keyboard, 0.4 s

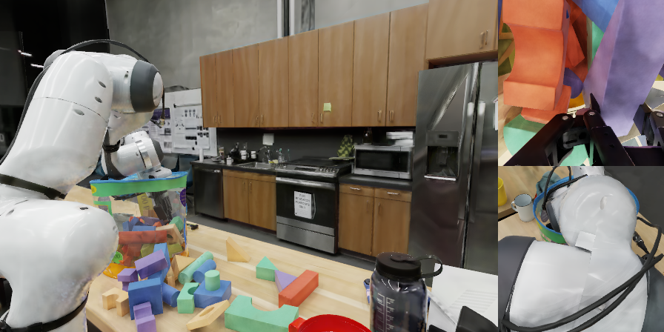R -303 346 1045, 27 96 3, -6 -1 100, 36. Camera 450, 0 14 99, 100 4 0

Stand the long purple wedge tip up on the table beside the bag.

> a5 r57 s4 x36
